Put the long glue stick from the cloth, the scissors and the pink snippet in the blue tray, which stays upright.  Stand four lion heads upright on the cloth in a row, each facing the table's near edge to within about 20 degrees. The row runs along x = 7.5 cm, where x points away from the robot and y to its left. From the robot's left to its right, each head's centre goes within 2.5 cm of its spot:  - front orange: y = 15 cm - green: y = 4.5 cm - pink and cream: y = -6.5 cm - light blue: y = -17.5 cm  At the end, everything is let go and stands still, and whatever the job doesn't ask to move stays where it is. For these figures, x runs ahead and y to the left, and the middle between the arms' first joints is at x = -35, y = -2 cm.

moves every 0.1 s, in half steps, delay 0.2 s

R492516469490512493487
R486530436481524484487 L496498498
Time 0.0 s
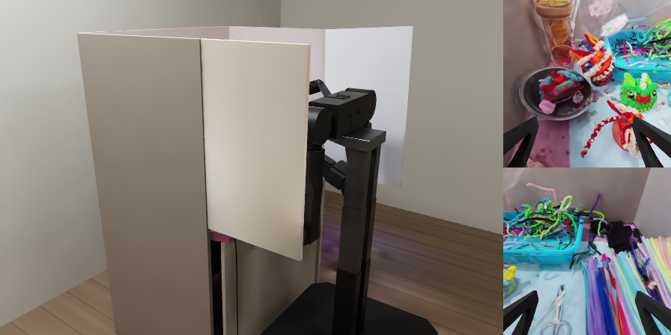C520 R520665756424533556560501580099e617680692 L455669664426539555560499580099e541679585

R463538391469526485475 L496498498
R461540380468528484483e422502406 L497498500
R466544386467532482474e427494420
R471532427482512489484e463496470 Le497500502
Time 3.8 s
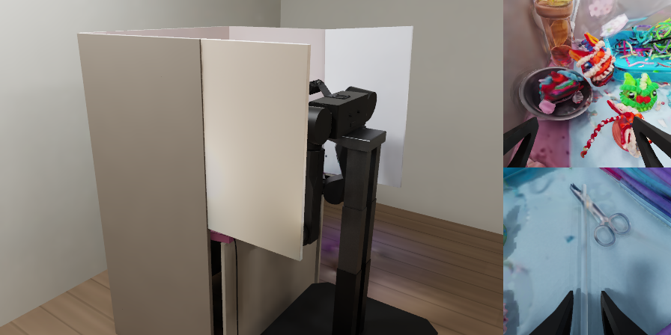C520 R512695722481577561595500531028e589679684 L455669664426539555560499580099e541679585

R498508504506496498500
R502514503
R501516494
R502514496498496497495e504500519
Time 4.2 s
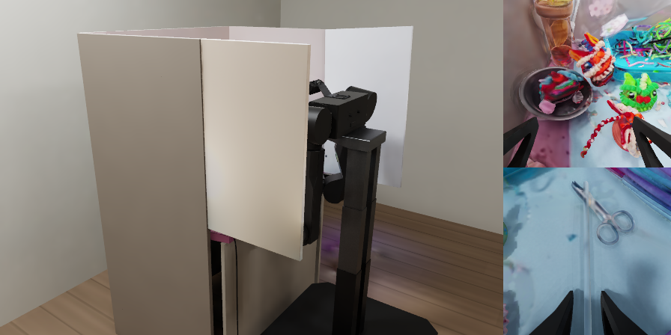C520 R511696722480576562595501530028e589679687 L455669664426539555560499580099e541679585

R505514496498496497495e504500519
R503512498499496496490
R505512496499498496490
R505512496499498496490
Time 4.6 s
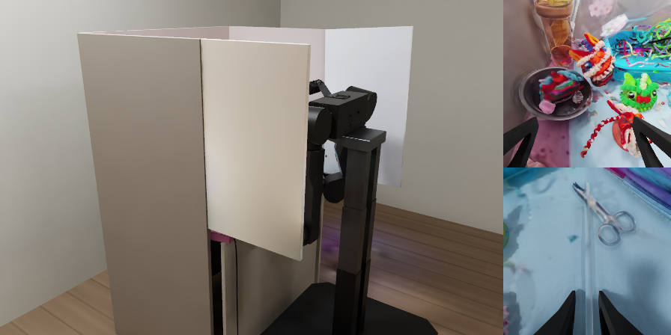C520 R511696722479576562595501530020e588679689 L455669664426539555560499580099e541679585

R504512495499498496492
R504512495498498497494
R504512495498498497495
R504512495498498497495
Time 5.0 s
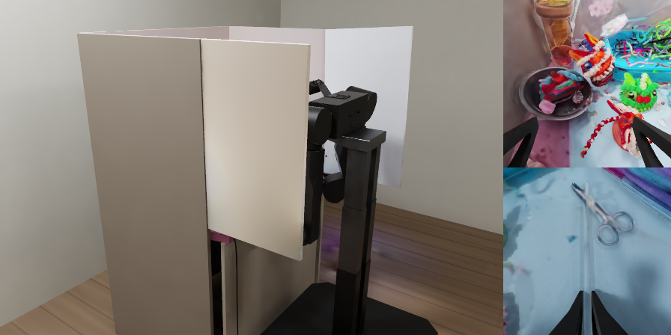C520 R511696722480575562595501530006e588679689 L455669664426539555560499580099e541679585

R504512495498498497495
R504512495498498497495
R504512495498498497505
R504512495
R504512495
R504512495
R504512495
R504512495
R504512495
R504512495
R504512495
R509486491502490499500
R512458489504484499500
R517428490508480504500
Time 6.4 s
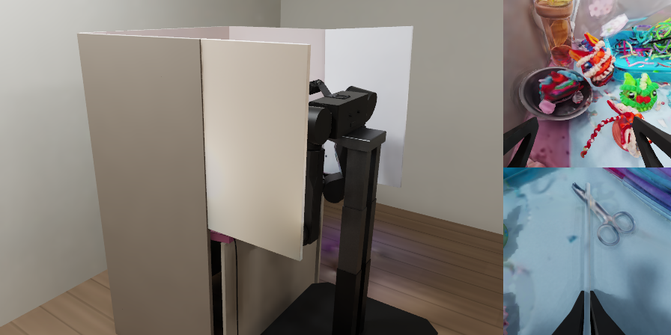C520 R511696722479576561595500532005e589679689 L455669664426539555560499580099e541679585

R519412489509480509500
R506414495509476509500e524504495
R490422497508472507500e513502498
R479448508505472504500
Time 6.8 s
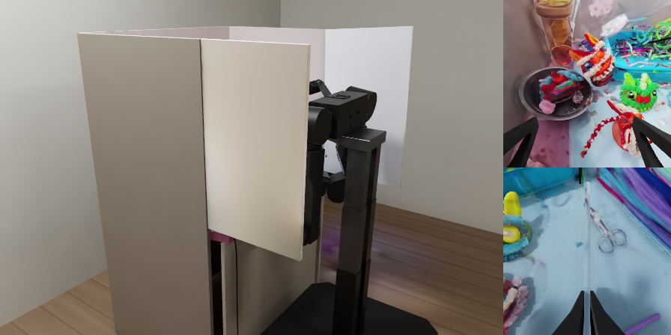C520 R511682720469572562588496548005e592679692 L455669664426539555560499580099e541679585

R463464514506466498500
R449474532512464496500
R440480536512464496500e479482563
R435488530511464495500e476480555
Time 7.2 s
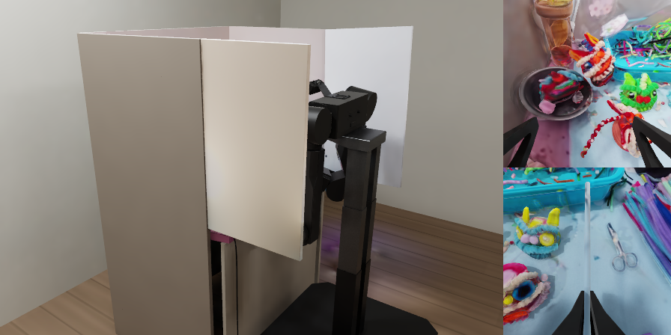C520 R504676722456572554574494567005e591678699 L455669664426539555560499580099e541679585

R438500533507468492500
R436498542510466490500
R437498543512466489500
R440500539511466492500
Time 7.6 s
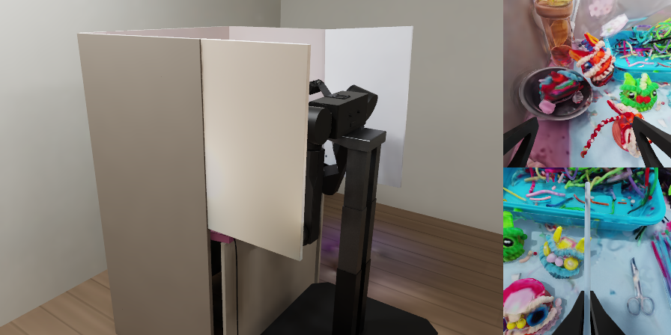C520 R490674726445572543551488585005e586673711 L455669664426539555560499580099e541679585

R440502536510466493500
R446504535511466492500
R449504532512466493500
R451504531512466496500
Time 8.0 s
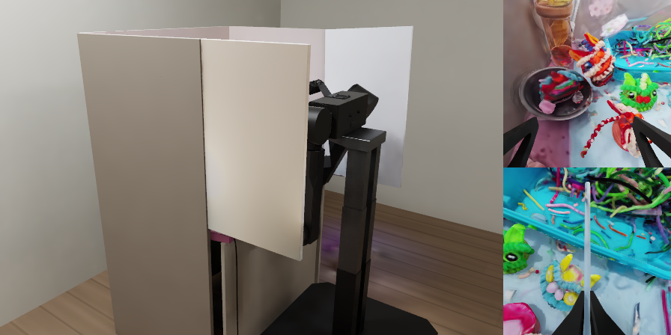C520 R476674731438572532527481594005e580666724 L455669664426539555560499580099e541679585

R452508533511466495500
R453508534512466493500
R452506535512466493500
R453508534511466495500
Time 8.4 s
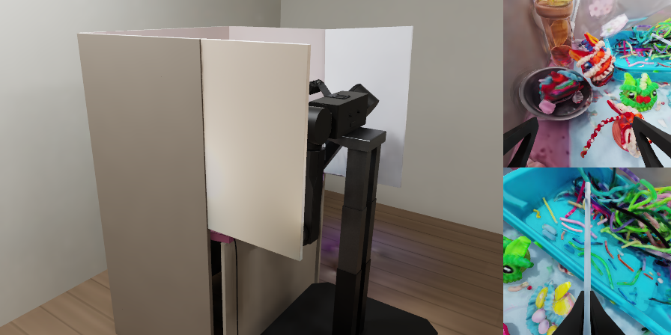C520 R465673735432570520500473596005e574656734 L455669664426539555560499580099e541679585

R452510535510466493500
R453514537511468492500
R451512541511468492500
R456520535511468492500
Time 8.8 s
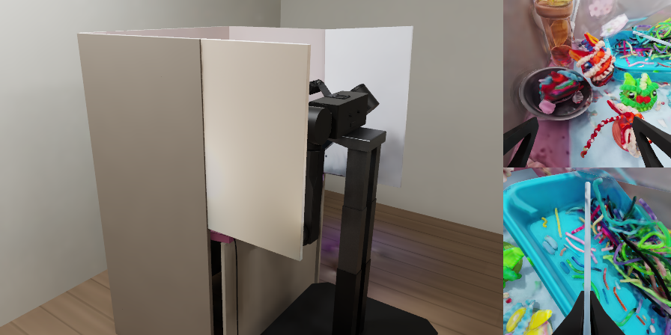C520 R454673739429570505473467591005e566643742 L455669664426539555560499580099e541679585

R460526534513470491500
R474544519509486486500
R485550513509502481500
R494550505507506485500
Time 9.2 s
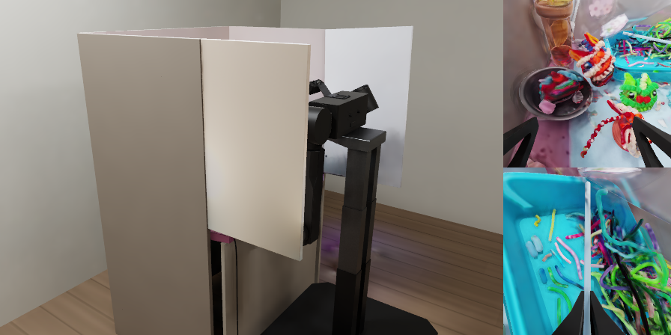C520 R445675745432573496454462581005e556630744 L455669664426539555560499580099e541679585

R500538503505504489500
R500524507505502494500
R499516508506502495500
R495516504504502495500
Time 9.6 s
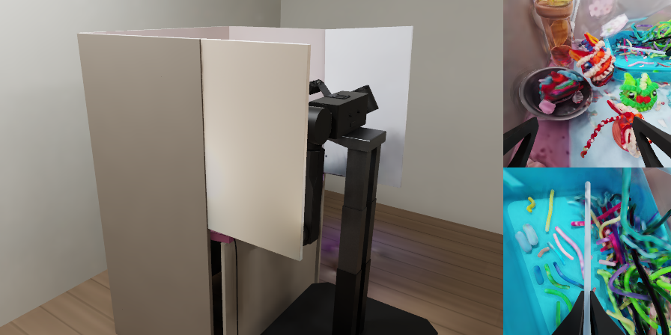C520 R445683745438578499454464581005e549627741 L455669664426539555560499580099e541679585

R496518498504502495500
R497510500
R497508500
R497512502505500496500
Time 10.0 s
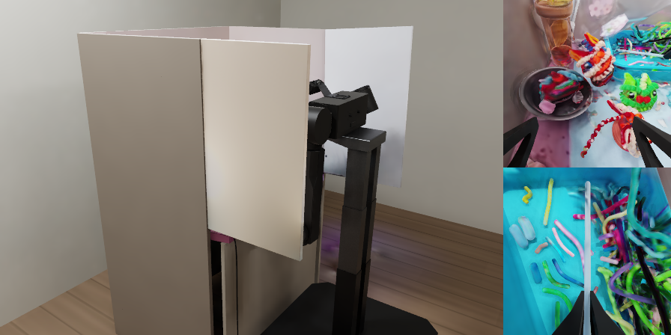C520 R445686745440580501454464581005e547626739 L455669664426539555560499580099e541679585

R498512501505500496500
R496504498503500498514
R497500500503500500512
R497500500503500500508
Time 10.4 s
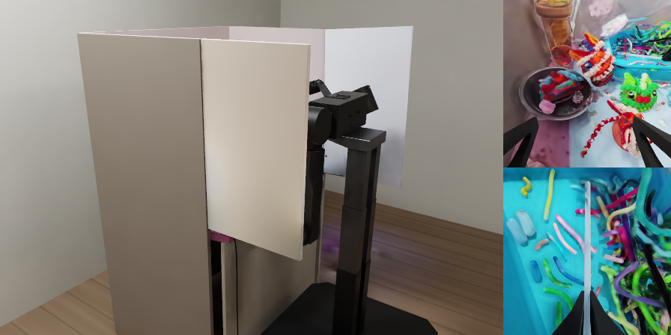C520 R445688746441581503454464581008e546625738 L455669664426539555560499580099e541679585

R498500497
R498500494
R498498494
R498498494
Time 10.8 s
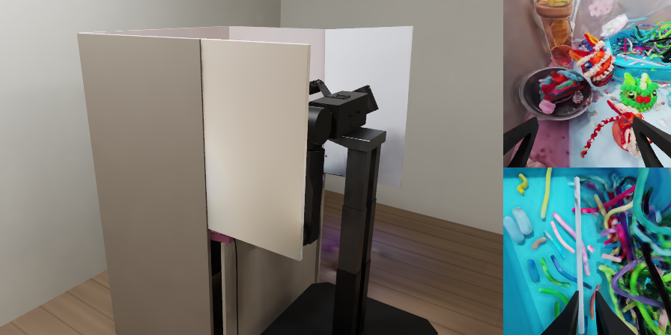C520 R445688747441581504454463581016e546625738 L455669664426539555560499580099e541679585

hold
R499502496
hold
hold
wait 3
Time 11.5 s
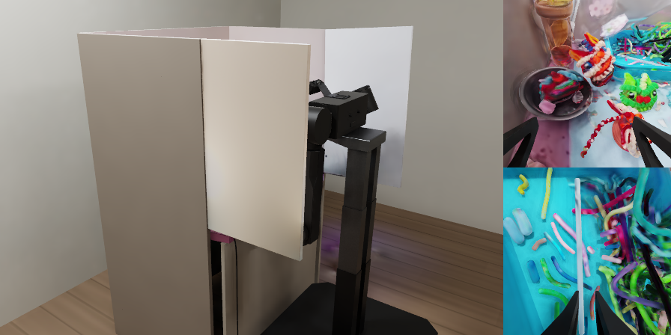C520 R444688746441581504454463581016e547626739 L455669664426539555560499580099e541679585

R506464495
R513430491
R516410491493504508500
R528418507493512508500
R565464507487524509507
R596500502481536511507
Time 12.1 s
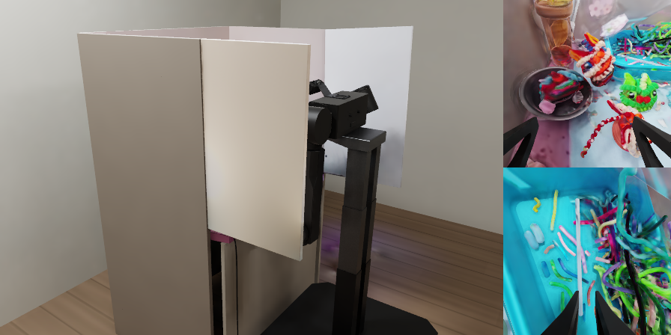C520 R447674744442581506457463583016e554631742 L455669664426539555560499580099e541679585

R623530499478542511510
R624528496478542514507
R615510495479542515510
R610502499479544515507
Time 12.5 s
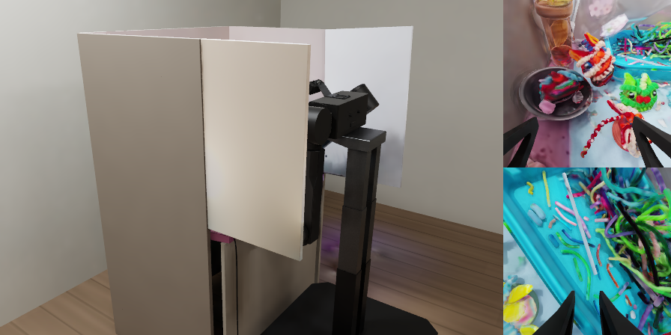C520 R468678745441579514486473595027e574649741 L455669664426539555560499580099e541679585

R614508503481546514510
R621516506481546511507
R621522506483542510509
R618520508484540509506
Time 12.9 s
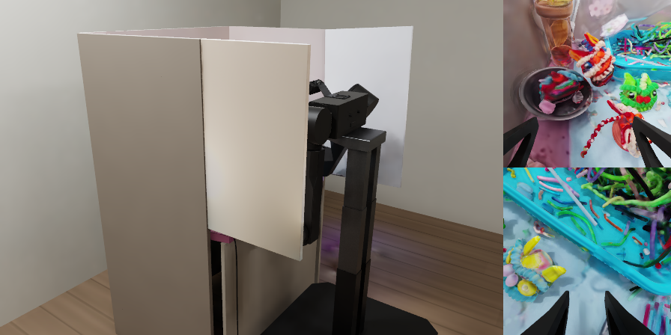C520 R489681744440577522521488597039e594664733 L455669664426539555560499580099e541679585

R587522511485540503506
R559524514487540499500
R523520511488536494500
R503518500486534488500
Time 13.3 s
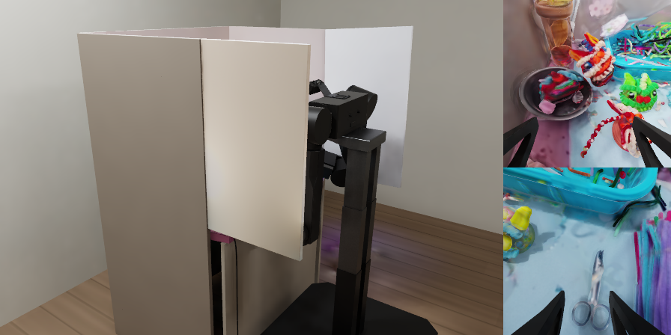C520 R508687746447579532548497588046e606672723 L455669664426539555560499580099e541679585

R497516500491520491500
R493506508498506497500
R501502512
R501502514
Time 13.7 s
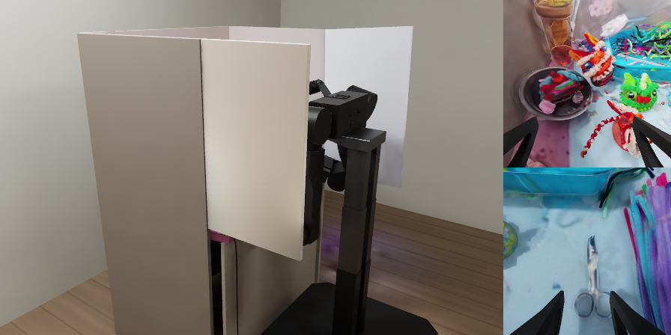C520 R508688744455583533560500580046e603674717 L455669664426539555560499580099e541679585

R502502513
R502502513
R503500510
R503500510
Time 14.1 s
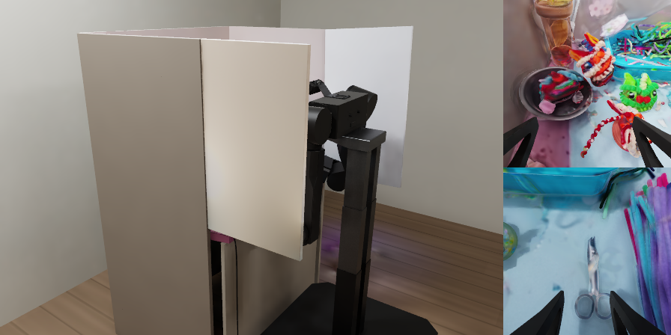C520 R508689744455583533560500580046e602674718 L455669664426539555560499580099e541679585

R503500508
R502500506
hold
hold
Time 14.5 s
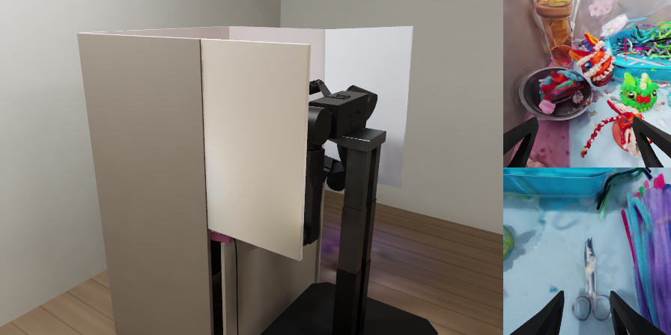C520 R508689745456583534560500580046e602674718 L455669664426539555560499580099e541679585

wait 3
R498516504494500495495
R498530507489502488495
R497526510492502489490
R496522505493502490490
R494522499491502491490
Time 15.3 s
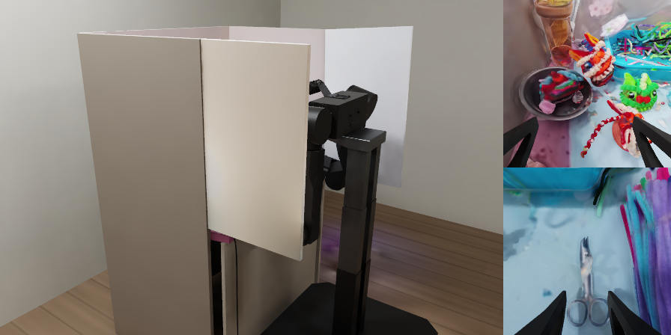C520 R508692748461586532562499579039e600673719 L455669664426539555560499580099e541679585

R494522499492502493494
R493516498495500496500
R495512494e497494510
R494510492e500496510
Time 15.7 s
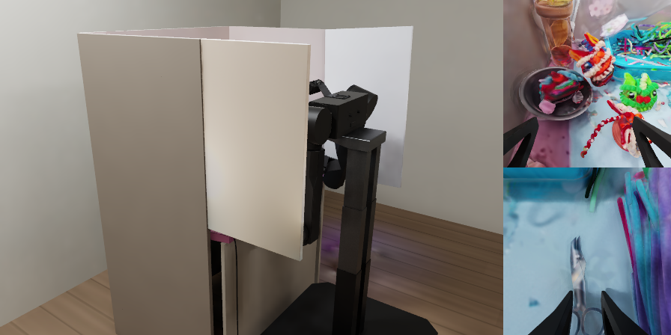C520 R508696750466589530563498578028e599672721 L455669664426539555560499580099e541679585

R494510492
R498512494
R499514491
R500516490
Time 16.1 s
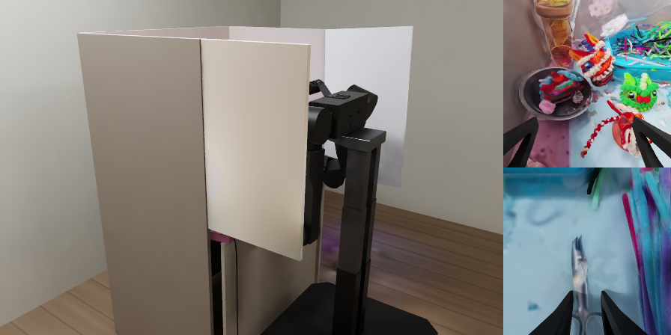C520 R508697749466589529563499578028e598672722 L455669664426539555560499580099e541679585

R500516490498498497495
R502516489498498497495
R502516489498498497490
R503516488498498497490
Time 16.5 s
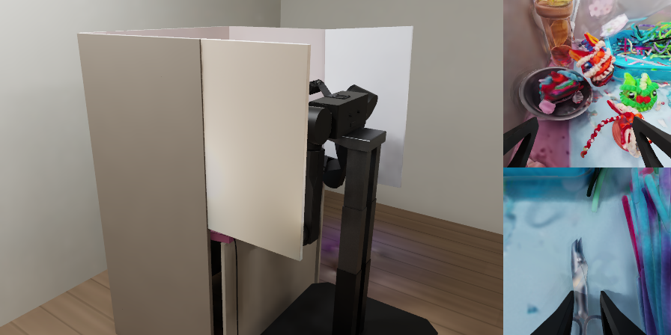C520 R507697750465589529563499578023e598672722 L455669664426539555560499580099e541679585

R503514488498498497490
R502514489498498497492
R502514489498498497493
R502514489496498498494
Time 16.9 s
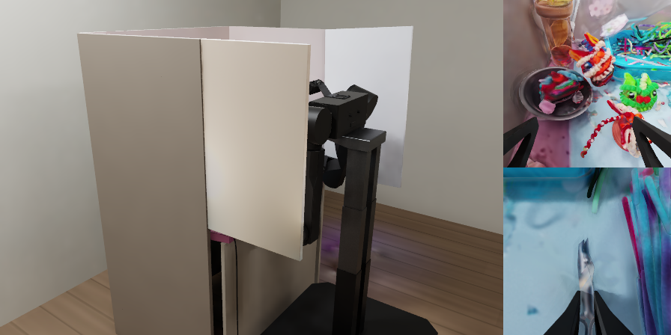C520 R507697750465589529563499578013e598672722 L455669664426539555560499580099e541679585

R502514489496498498495
R502514489498498497505
R502514489
R502514489
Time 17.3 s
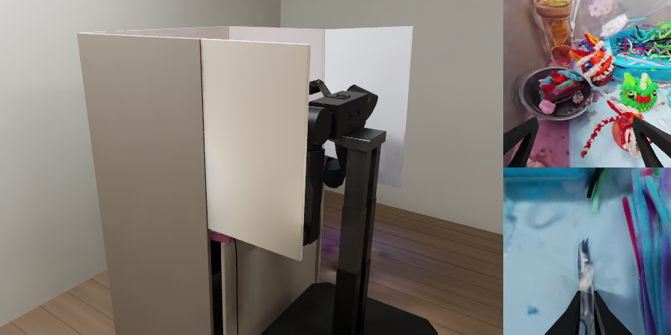C520 R507697750465589529563500578013e599672722 L455669664426539555560499580099e541679585

R503512490
R502514489
R502512489
R502514489
R502512489
R502514489
R505484486504496505500
R508456484509494513500
R514428482515492521500
R513408481519492526500
R503400480522490531500
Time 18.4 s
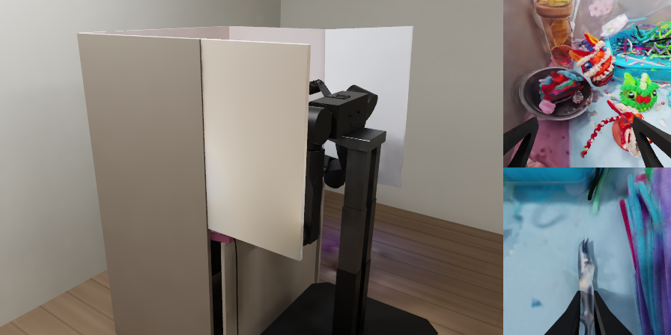C520 R508691749460586532561500579013e601672722 L455669664426539555560499580099e541679585

R496400481522488533500
R475424486509480523500
R456444490497470512500
R434460508493472508500
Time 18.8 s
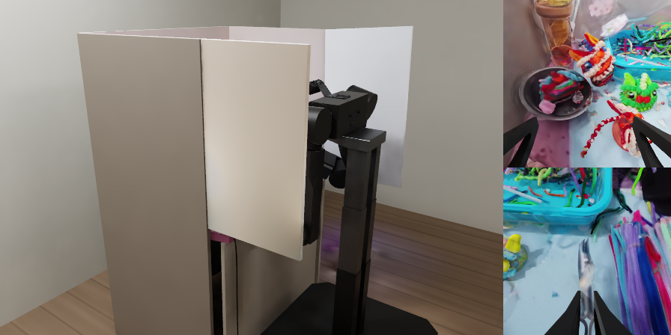C520 R507675746442573536554502584013e604671724 L455669664426539555560499580099e541679585

R426474524495476506500
R438496520491480501500
R444506519492480499500e462468540
R435500520490478500500e456462542
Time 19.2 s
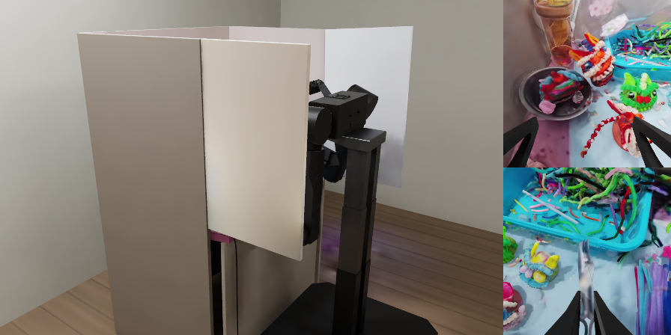C520 R493670746433572518535509593013e597666732 L455669664426539555560499580099e541679585

R437498522493478498500
R432500515491484501500
R430508509490486503500
R425510505488486501500
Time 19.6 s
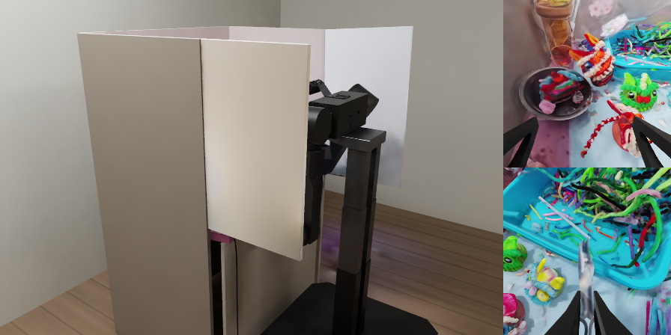C520 R481669751430572504521515597013e589659738 L455669664426539555560499580099e541679585

R442504495491490501500
R443500497491490501500
R436506497490486503500
R418504503488486501500
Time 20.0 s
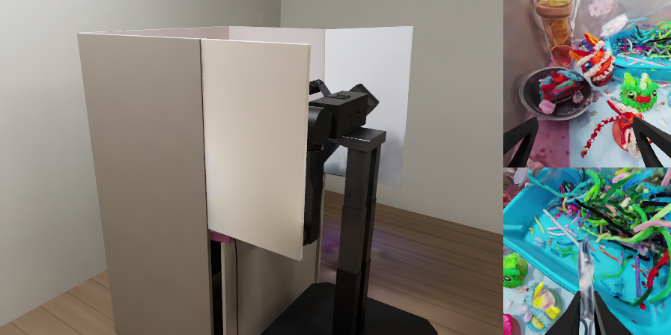C520 R471670753429570494513521597013e579652741 L455669664426539555560499580099e541679585

R439498498491492501500
R450522499492494499500
R455544496492490499500
R465544496492494496500
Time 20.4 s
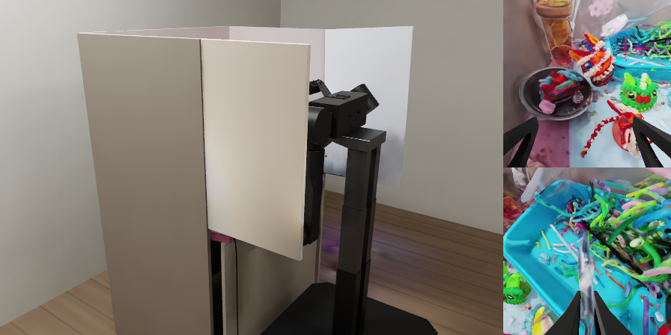C520 R458669755427567485505526596013e569645743 L455669664426539555560499580099e541679585

R478534494
R489536491
R489540488
R492532489
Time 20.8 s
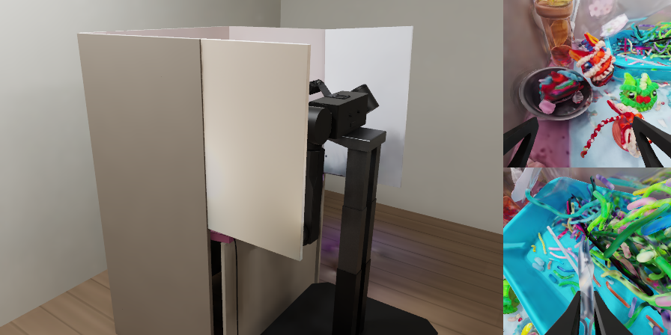C520 R454677757428567482503530595013e564640743 L455669664426539555560499580099e541679585

R493524490
R494520492
R493518490
R493514490
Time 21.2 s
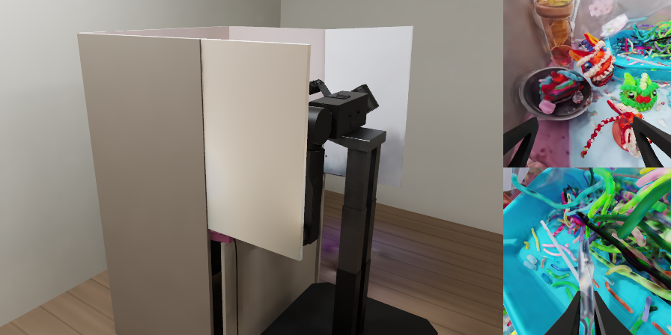C520 R454682757428567481503530595013e562639743 L455669664426539555560499580099e541679585

R492512489
R488508487
R488506487
R489502485502496499514
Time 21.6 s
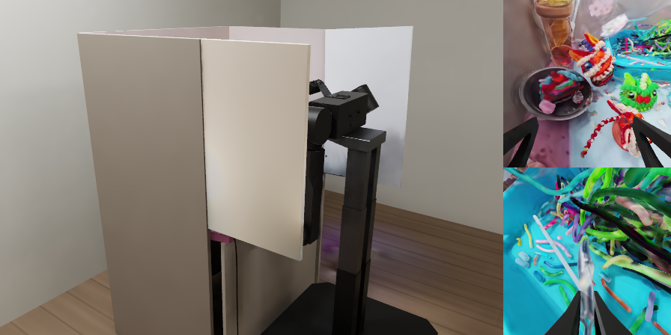C520 R454686757429568482504530595013e561639743 L455669664426539555560499580099e541679585

R491498487502498499512
R489494485501498502508
R488494484
R490496483
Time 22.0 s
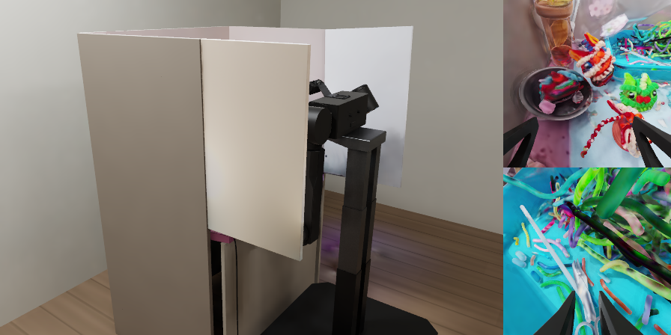C520 R454687758429568482505530595023e560638743 L455669664426539555560499580099e541679585

R491496484
R492496486
R497496492
hold
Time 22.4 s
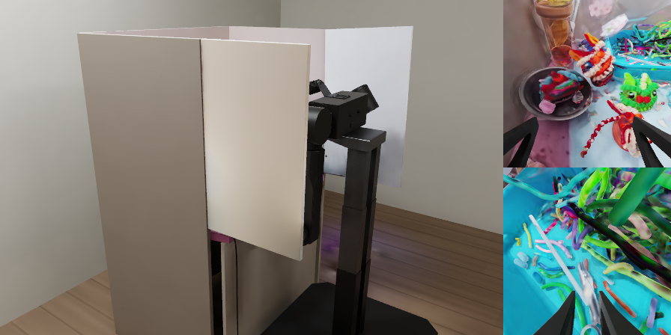C520 R453687756429568481504530595023e560638742 L455669664426539555560499580099e541679585

hold
hold
hold
hold
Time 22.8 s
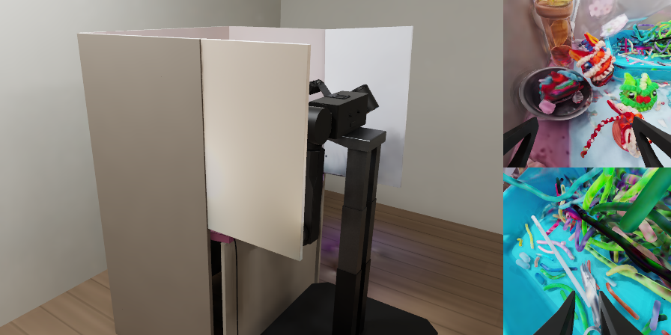C520 R453686756429568481503530595023e560638742 L455669664426539555560499580099e541679585

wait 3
R506472495
R515442489
R521434467505512504513
R533448464510526500513
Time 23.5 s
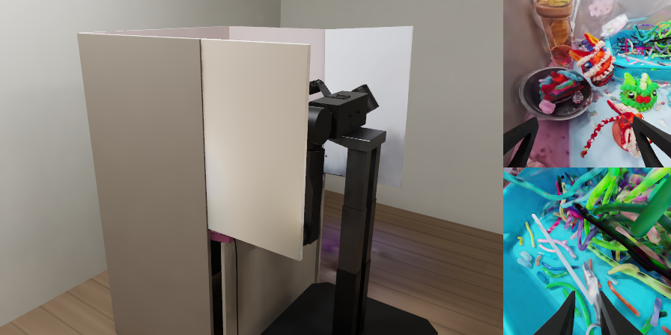C520 R453682753431570481503529595023e562642741 L455669664426539555560499580099e541679585

R542472429514530499525
R543482417516536498519
R537482398514534499528
R530482389514532499519
